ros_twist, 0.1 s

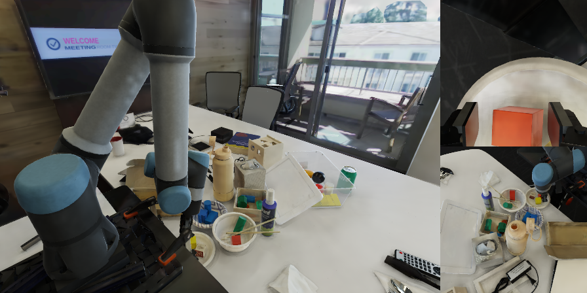R 237 -37 55, -42 -13 -90, 53 77 -37, 44. Camera -10 -479 645, 62 64 -44, 71 -70 -2

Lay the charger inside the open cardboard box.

twist: {linear: {x: 0.032, y: 0.010, z: 0.128}, angular: {x: 0.04, y: 0.02, z: 0.04}}
gripper: {position: 0.045}
